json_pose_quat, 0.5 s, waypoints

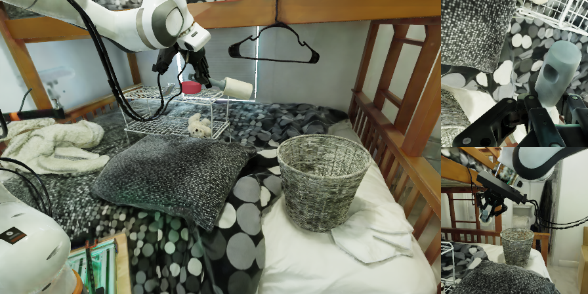R 515 399 445, 43 30 -85, 37 80 47, 24. Camera 247 -357 623, 32 81 -49, 92 -40 -5
{"arm": {"position": [0.515, 0.399, 0.445], "rotation": [0.179, 0.241, 0.931, 0.209], "gripper": 0.024}}

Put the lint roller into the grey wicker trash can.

{"arm": {"position": [0.616, 0.266, 0.450], "rotation": [0.066, 0.529, 0.813, 0.233], "gripper": 0.000}}
